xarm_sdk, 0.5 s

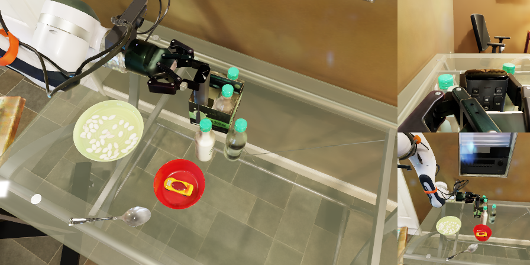R 664 175 187, 91 -41 -1, -41 -91 -1, 51. Camera 639 -186 633, 3 45 -89, 100 -7 0
arm.set_servo_cartesian([663.8, 175.5, 187.3, -140.3, -89.1, -63.9])
arm.set_gripper_position(498)

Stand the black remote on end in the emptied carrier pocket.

arm.set_servo_cartesian([666.5, 176.6, 180.0, -133.2, -89.3, -71.0])
arm.set_gripper_position(110)
